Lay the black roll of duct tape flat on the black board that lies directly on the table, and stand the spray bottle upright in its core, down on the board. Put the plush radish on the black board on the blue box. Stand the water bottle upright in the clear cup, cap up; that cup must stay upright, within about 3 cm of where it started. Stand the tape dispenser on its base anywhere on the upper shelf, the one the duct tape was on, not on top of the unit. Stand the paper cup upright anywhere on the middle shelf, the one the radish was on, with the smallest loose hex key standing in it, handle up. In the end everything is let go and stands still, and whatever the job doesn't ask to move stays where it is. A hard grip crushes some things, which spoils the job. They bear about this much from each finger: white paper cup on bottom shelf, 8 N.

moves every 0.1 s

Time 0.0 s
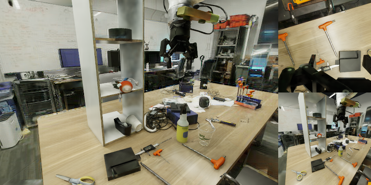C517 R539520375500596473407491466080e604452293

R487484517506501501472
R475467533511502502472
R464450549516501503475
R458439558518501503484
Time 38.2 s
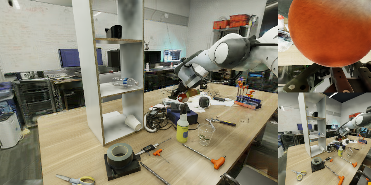C517 R569591515459573555419499441011e597505371

R510514521
R503502514
R501496509
R501496506
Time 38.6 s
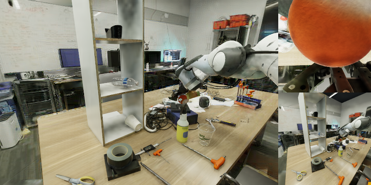C517 R571595520459572556419499441011e597512374

R501498504
R502500502
R502502501
R502502500
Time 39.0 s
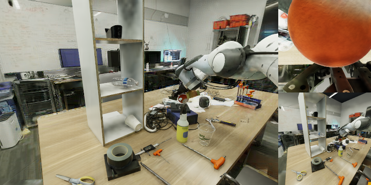C517 R571595521459572556420500440011e597513374

R501502500
hold
hold
hold
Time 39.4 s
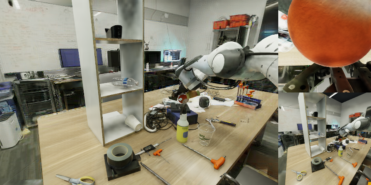C517 R571595521459572556419500441011e597514374

hold
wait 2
R502507499499499502490
R504514498498499503490
R505521499498498504490
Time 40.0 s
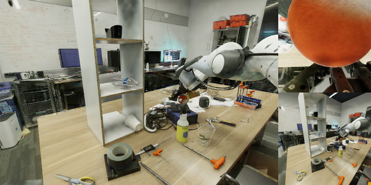C517 R571597520458573554420498440011e597515374

R505526500499499504490
R503523502500499504490
R500519503501499503490
R498509504502499503490
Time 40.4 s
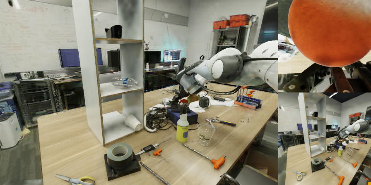C517 R573605519458574552420496441011e598519375

R497502504503498503490
R497497504503498502534
R498497503502498502534
R499497502502498502533
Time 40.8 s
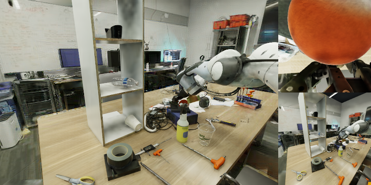C517 R573605520457573553420496441024e598521376

R499499501502499502525
R499500501502499502517
R500500501501499502508
hold
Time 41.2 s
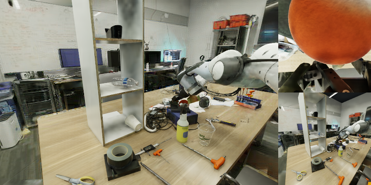C517 R573605520455572553421495439046e599521376

hold
R498499500
R498499499
hold
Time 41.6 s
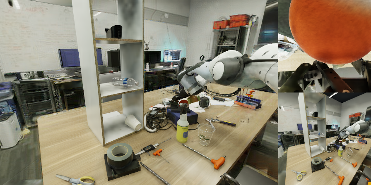C517 R573605520455572553421495439045e600522376

hold
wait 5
R501495498
R502490496
R505477492
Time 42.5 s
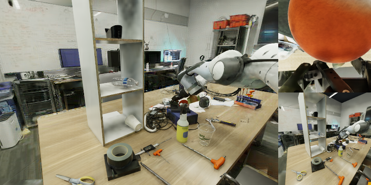C517 R573604521454571553421495439045e600520375

R508465487499501499500
R506460477495507500500
R502459468490513500500
R494466457483522502500
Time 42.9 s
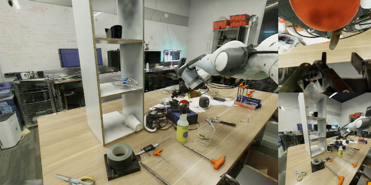C517 R572593518455572554418491444045e599511373

R488473450478530503500
R484478446475534504500
R484480444475536506500
R486479442476537507500
